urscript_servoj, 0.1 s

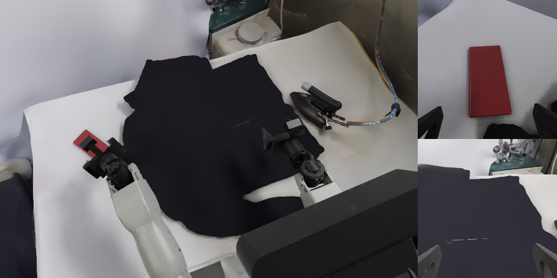R joints 31 -2 -3 127 -5 -25 0, 449 -242 162, 94 -1 -33, -1 -100 -2, 89. L joints -2 -1 8 -101 16 42 -28, 602 354 96, 72 39 -58, 48 -88 1, 89. Camera 174 107 992, 35 -14 -93, -36 -93 0
servoj([0.5385, -0.0431, -0.0467, 2.2135, -0.0842, -0.4450, -0.0082]) # right
rq_move(2) # right
servoj([-0.0323, -0.0208, 0.1315, -1.7697, 0.2713, 0.7272, -0.4849]) # left
rq_move(2) # left

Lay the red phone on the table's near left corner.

servoj([0.0347, -0.0062, 0.1277, -1.6822, 0.3185, 0.7226, -0.5525]) # left
